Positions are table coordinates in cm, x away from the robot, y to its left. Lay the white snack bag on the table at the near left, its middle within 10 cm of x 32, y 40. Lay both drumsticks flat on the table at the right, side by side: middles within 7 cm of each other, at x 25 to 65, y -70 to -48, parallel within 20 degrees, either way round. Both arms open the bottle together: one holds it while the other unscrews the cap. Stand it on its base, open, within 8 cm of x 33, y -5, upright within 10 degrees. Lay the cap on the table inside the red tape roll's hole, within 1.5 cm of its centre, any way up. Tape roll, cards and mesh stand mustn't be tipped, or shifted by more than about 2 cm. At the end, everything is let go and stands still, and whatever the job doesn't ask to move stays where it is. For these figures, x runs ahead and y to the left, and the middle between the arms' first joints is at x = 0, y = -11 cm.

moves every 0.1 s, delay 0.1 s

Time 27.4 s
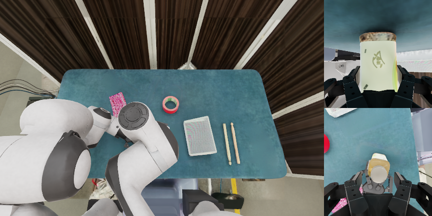C569 R480662278500600501476500403059e546547191 L479701278584536460543500590060e437571252

R493507503
R500502501
hold
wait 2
R499506499
R500512498
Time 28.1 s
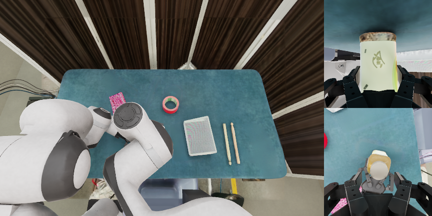C569 R478664279500600500476500403059e544548196 L479701278584536460543500590060e437571252

R500517498
R500518499
R499512500
R499507501
R499501501500500500460
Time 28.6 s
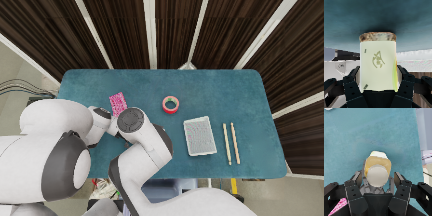C569 R478671278500600500476500403059e543548199 L479701278584536460543500590060e437571252

R499501500500500500460
R499501500499500500460
R499501500499500500460
R500501500499500500461
R499501500500500500462
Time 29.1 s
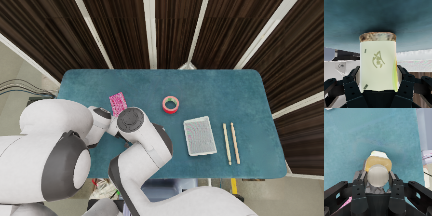C569 R478671278500600500476500403038e543548199 L479701278584536460543500590060e437571252

R499501500500500500462
R499501500500496500462
R499501500500493500490
R500501500500479500490
R500501499500466500490
